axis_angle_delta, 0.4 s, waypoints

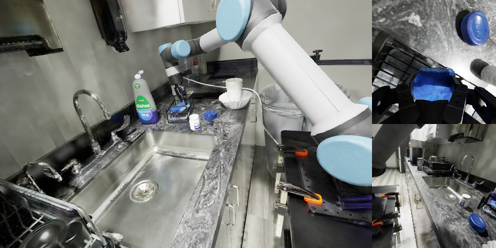R 665 -321 227, -22 10 -97, -63 74 22, 54. Camera 284 524 574, 37 -81 -46, -93 -35 -15

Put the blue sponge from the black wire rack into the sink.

position: -0.1 -0.1 5.4; rotation: 0.06 -0.98 0.16 17.8; gripper: 1.4
